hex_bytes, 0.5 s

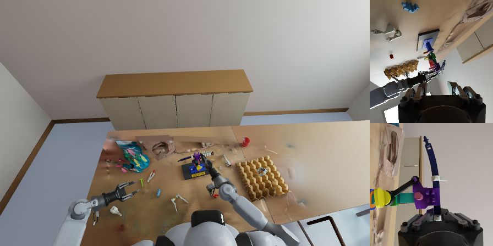R 93 1075 637, -47 -3 88, 1 -100 -3, 14. L -289 996 392, 78 33 53, -42 -34 84, 43. Camera 1290, -2 75 66, 100 2 0

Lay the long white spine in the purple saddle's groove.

8007EF80080D805800AD0800800800800800800859
